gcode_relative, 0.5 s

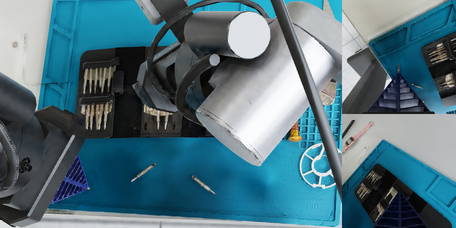R 421 101 23, 34 62 -70, 65 -70 -30, 0. L 280 189 29, 0 0 -100, 90 -43 0, 1. Camera 147 -196 869, 23 32 -92, 8 -95 -30

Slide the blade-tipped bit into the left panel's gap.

T2 G91 G1 X4.4 Y0.8 Z2.8 A-0.1 B0.1 C-49.9 S0.0
